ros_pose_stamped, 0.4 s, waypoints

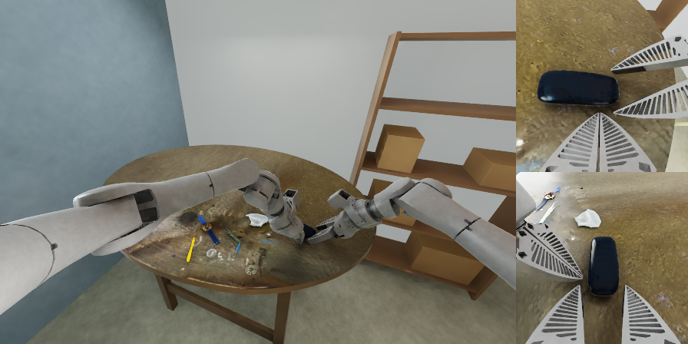R 446 -192 29, 36 49 -79, 81 -59 0, 70. L 424 -129 16, 27 -42 -86, -57 -79 21, 0. Base. Camera -109 25 609, 87 0 -50, 1 -100 1
right_pose: {position: {x: 0.4457, y: -0.1915, z: 0.0287}, orientation: {x: -0.843, y: -0.431, z: -0.288, w: 0.146}}
right_gripper: {position: 0.0697}
left_pose: {position: {x: 0.4241, y: -0.1294, z: 0.0157}, orientation: {x: 0.926, y: -0.272, z: 0.197, w: 0.171}}
left_gripper: {position: 0.0000}
base: {forward: 0.0000, left: 0.0000, turn_left: 0.000}

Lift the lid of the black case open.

right_pose: {position: {x: 0.4457, y: -0.1935, z: 0.0207}, orientation: {x: -0.845, y: -0.429, z: -0.286, w: 0.141}}
right_gripper: {position: 0.0626}
left_pose: {position: {x: 0.4241, y: -0.1294, z: 0.0177}, orientation: {x: 0.924, y: -0.280, z: 0.198, w: 0.171}}
base: {forward: -0.0002, left: 0.0000, turn_left: 0.000}
